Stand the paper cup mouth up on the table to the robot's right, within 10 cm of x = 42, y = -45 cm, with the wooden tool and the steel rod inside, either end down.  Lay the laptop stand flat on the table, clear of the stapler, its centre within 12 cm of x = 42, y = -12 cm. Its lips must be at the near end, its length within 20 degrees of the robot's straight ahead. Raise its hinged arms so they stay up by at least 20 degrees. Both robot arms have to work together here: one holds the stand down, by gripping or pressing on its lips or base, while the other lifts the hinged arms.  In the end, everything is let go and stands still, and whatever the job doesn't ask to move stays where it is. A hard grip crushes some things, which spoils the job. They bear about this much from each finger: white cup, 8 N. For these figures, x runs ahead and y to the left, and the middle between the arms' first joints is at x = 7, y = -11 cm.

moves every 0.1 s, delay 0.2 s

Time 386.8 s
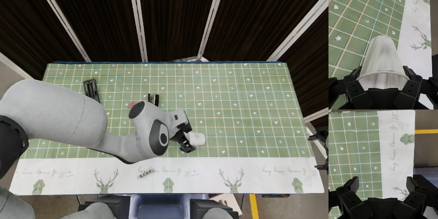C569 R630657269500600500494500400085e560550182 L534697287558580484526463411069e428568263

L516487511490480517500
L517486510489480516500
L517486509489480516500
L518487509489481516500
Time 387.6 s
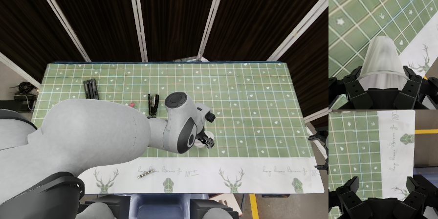C569 R630657269500600500494500400085e560550182 L545695287537590479570458443069e453562250

L523492508488481515500
L525495508488480514500
L527498508488480514500
L528501508487481514500
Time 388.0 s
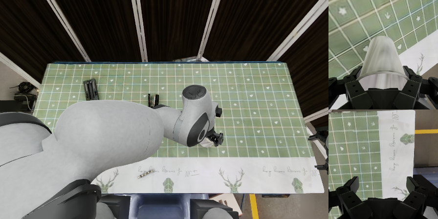C569 R630657269500600500494500400085e560550182 L551693286528592472586463464069e458563250

L529502509487481515500
L530503510487481515500
L532505510487481515500
L533507510488481514500
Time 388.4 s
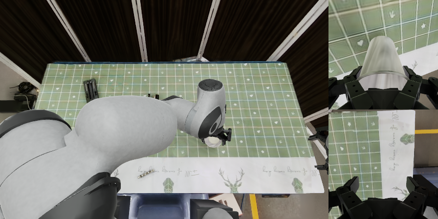C569 R630657269500600500494500400085e560550182 L557693285521591464596474488069e464568253

L534510510488481514500
L535513510488481515500
L534519510489483514500
L533524510490485512500
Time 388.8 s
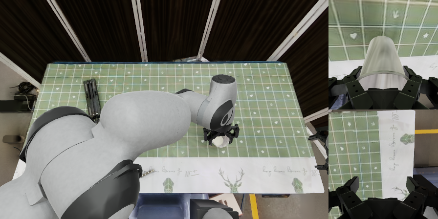C569 R630657269500600500494500400085e560550182 L565695285516588455599488511069e471576257

L525525510493490508500
L518523510496495505500
L512514510499498502500
L509504510
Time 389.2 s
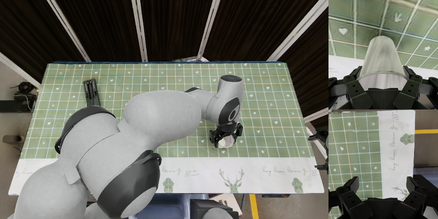C569 R630657269500600500494500400085e560550182 L571704285513585448597500524069e477585261

L507499509
L506498508
L506498507
L506499506
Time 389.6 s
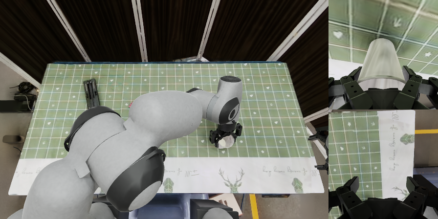C569 R630657269500600500494500400085e560550182 L571705285513584448597501525069e478589262

L504499504501500500516
L501499502500500500516
L499498501500500501512
L498498501
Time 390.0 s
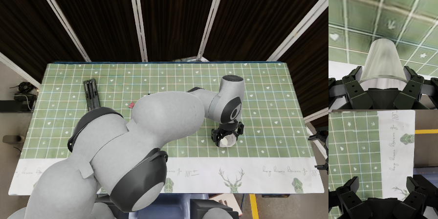C569 R630657269500600500494500400085e560550182 L573705287513585449597500525082e479589262

L498499501
hold
hold
hold
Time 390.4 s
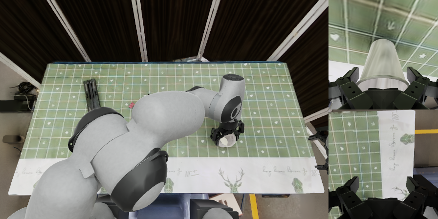C569 R630657269500600500494500400085e560550182 L573705287513585449597500525085e479590262

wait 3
L499493502
L498487506
L496478512
L494471517
L492464520
L491459522
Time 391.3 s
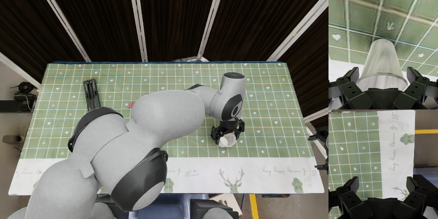C569 R630657269500600500494500400085e560550182 L573702289512585448597501525085e479589262

L491461520
L492465517
L494475511
L495482507
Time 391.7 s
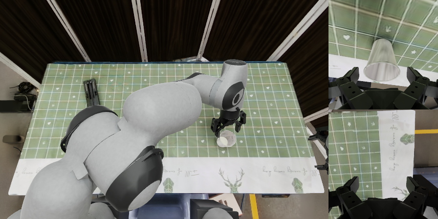C569 R630657269500600500494500400085e560550182 L571691296513585449597501525085e477587262

L496489503
L497493501
L497495500
L497495500
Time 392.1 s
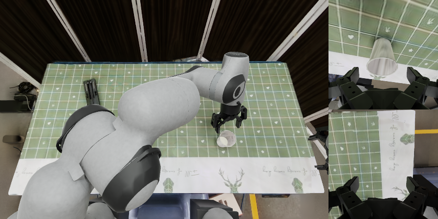C569 R630657269500600500494500400085e560550182 L571688298512585449597501525085e476586262

L497495500
L497495500
L497495500
L498496500
L498497499
L499499498
L499500498
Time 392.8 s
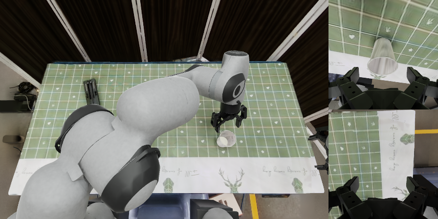C569 R630657269500600500494500400085e560550182 L570687298513585449597501525085e476586262

L499501497
L499501497
L499501498
hold
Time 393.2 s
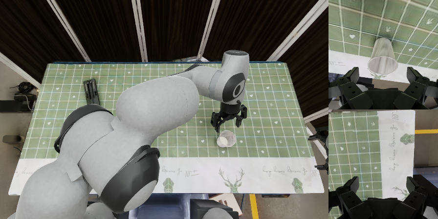C569 R630657269500600500494500400085e560550182 L570687298512585449597501525085e475585262

hold
hold
hold
hold
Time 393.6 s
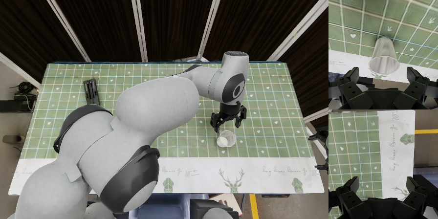C569 R630657269500600500494500400085e560550182 L569687298512585449597501525085e475585262

hold
L502501500
L490501501
L477502502501501499500
L464503503502502499500
L454503502502503499500
L449503501503503499500
L462502500503502499500
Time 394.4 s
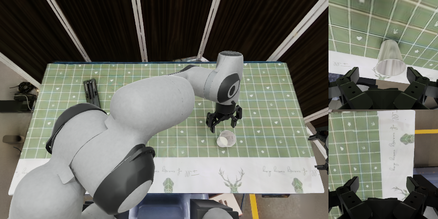C569 R630657269500600500494500400085e560550182 L562688298511585448597502524085e472581261

L462502499503502499500
L461503499503503499500
L456504499503503499500
L466503500503503499500
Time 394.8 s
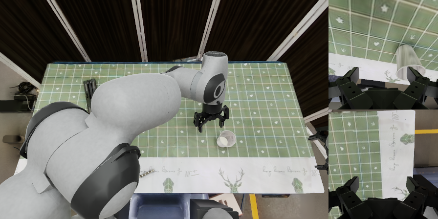C569 R630657269500600500494500400085e560550182 L550689299510586449597502522085e466575260

L463502501503503499500
L461502502503503499500
L455503502504503499500
L466503503503502499500
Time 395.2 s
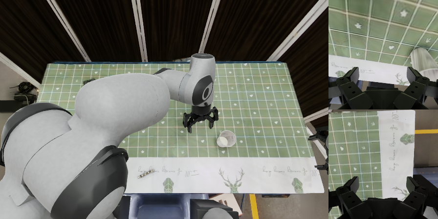C569 R630657269500600500494500400085e560550182 L539690298509586450598502520085e462571257

L463503503503502499500
L461503503504503499500
L456503503504504499500
L466502503504503499500
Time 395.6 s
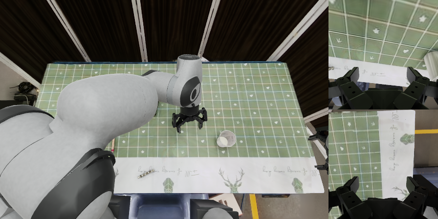C569 R630657269500600500494500400085e560550182 L527691299508587451598501519085e458567255

L464502503504503499500
L461502504504504499500
L455503504504504500500
L465502504503503500500
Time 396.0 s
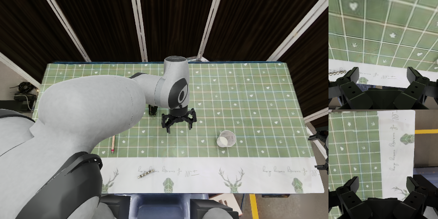C569 R630657269500600500494500400085e560550182 L516692298508588452599500517085e454564252

L464502505504503500460
L462502505504504499460
L456503505504504499464
L466502505503504499474
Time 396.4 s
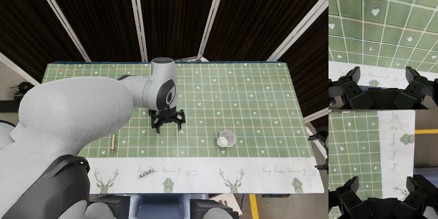C569 R630657269500600500494500400085e560550182 L505693299507588453599501515071e451561250

L463502505504503500484
L461502506504504500494
L456503506504504500500
L467502506504504499500
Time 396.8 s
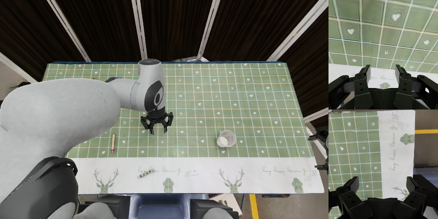C569 R630657269500600500494500400085e560550182 L493695299506589455599501513045e447559248

L464502506504503499500
L462502506504504500500
L456503506504504500500
L466501506503504500500
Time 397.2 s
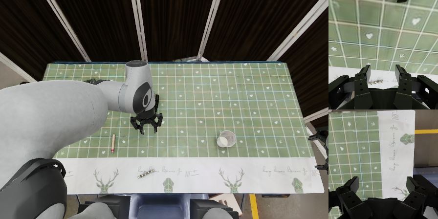C569 R630657269500600500494500400085e560550182 L482696299505590456599500511045e444557246

L464501506503503499500
L462502507504504499500
L456503507504504500500
L466502506503504500500
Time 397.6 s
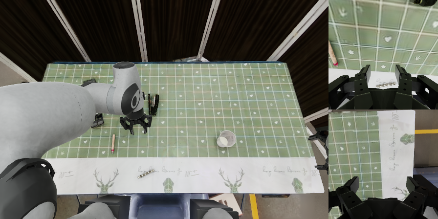C569 R630657269500600500494500400085e560550182 L471697299504590457600500509045e442556245

L464502506503503500500
L462502507504504500500
L458502508504504500500
L465501507503504500500
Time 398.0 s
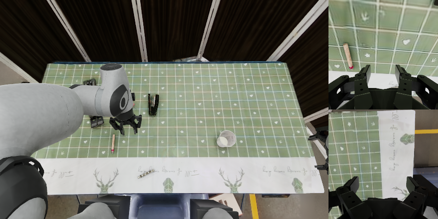C569 R630657269500600500494500400085e560550182 L460698299503591458600501508045e439555244

L468501507503503499500
L473501507503503499500
L476501507503503500500
L478500507503503500500
